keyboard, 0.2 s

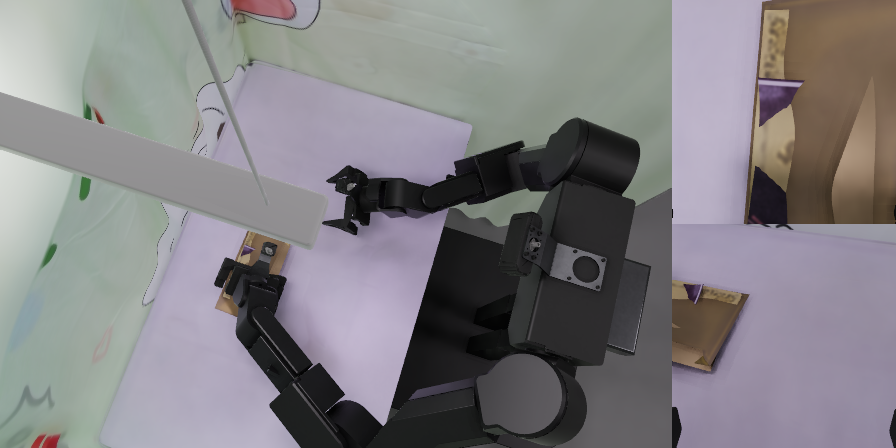R -13 1224 371, -86 51 9, 11 0 99, 96. L -198 1280 221, -25 82 51, 88 42 -24, 99. Camera 1334, 0 97 25, 100 0 0

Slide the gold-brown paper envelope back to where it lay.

L> d1 r10 s2
